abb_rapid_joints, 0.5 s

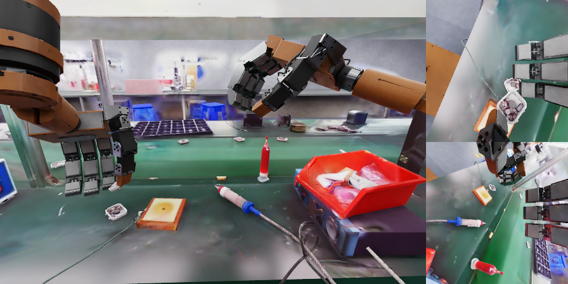R joints 39 52 -7 -98 18 18 120, 514 -91 280, -23 47 -85, -97 -3 24, 69, tips -134 -46 136, -172 -125 132, -147 -153 129, -123 -179 116. L joints -87 87 -148 102 -109 -79 84, 478 233 115, -41 -32 -86, 22 87 -43, 45, tips -132 57 131, -148 119 127, -112 136 127, -89 161 116. Torso joints 205. Base. Camera 72 1 364, 94 0 -35, 0 -100 0
T_ROB_R: MoveAbsJ [38.9,52.0,-7.2,-97.8,18.4,17.6,119.7], vmax, fine, tool0;
T_ROB_R: g_MoveTo 68.8;
T_ROB_R: Set_thumb [-133.7,-46.3,136.4];
T_ROB_R: Set_index [-172.0,-125.2,131.8];
T_ROB_R: Set_middle [-147.0,-152.9,129.3];
T_ROB_R: Set_ring [-123.0,-178.7,116.2];
T_ROB_L: MoveAbsJ [-87.1,87.3,-147.9,101.9,-109.4,-78.5,83.9], vmax, fine, tool0;
T_ROB_L: g_MoveTo 44.7;
T_ROB_L: Set_thumb [-132.0,57.1,131.3];
T_ROB_L: Set_index [-147.6,119.1,127.2];
T_ROB_L: Set_middle [-112.3,135.7,127.2];
T_ROB_L: Set_ring [-88.5,160.6,115.7];
Set_torso [204.6];
Set_base [0.0,0.0,0.0];

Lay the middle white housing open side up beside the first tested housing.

T_ROB_R: g_MoveTo 68.2;
T_ROB_R: Set_thumb [-133.8,-46.3,136.4];
T_ROB_R: Set_index [-172.3,-125.4,131.7];
T_ROB_R: Set_middle [-147.6,-153.3,129.2];
T_ROB_R: Set_ring [-123.1,-178.8,116.2];
T_ROB_L: MoveAbsJ [-88.1,95.3,-145.6,103.5,-95.5,-84.6,103.4], vmax, fine, tool0;
T_ROB_L: g_MoveTo 43.2;
T_ROB_L: Set_thumb [-131.7,56.6,131.7];
T_ROB_L: Set_index [-147.1,118.8,127.9];
T_ROB_L: Set_middle [-112.1,135.5,127.2];
T_ROB_L: Set_ring [-88.0,160.0,115.7];
